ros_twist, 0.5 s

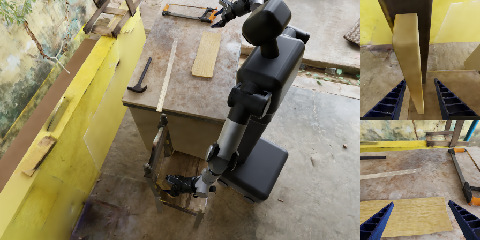R 440 -307 201, 79 24 -57, 30 -95 1, 103. L 203 594 -250, 75 34 -57, 36 -93 -7, 55. Camera -109 811 1204, 29 -38 -88, -83 -56 -4

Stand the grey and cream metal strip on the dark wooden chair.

right_twist: {linear: {x: 0.000, y: 0.000, z: 0.000}, angular: {x: 0.00, y: 0.00, z: 0.00}}
right_gripper: {position: 0.103}
left_twist: {linear: {x: -0.102, y: -0.047, z: 0.088}, angular: {x: -0.04, y: -0.06, z: 0.03}}
left_gripper: {position: 0.062}
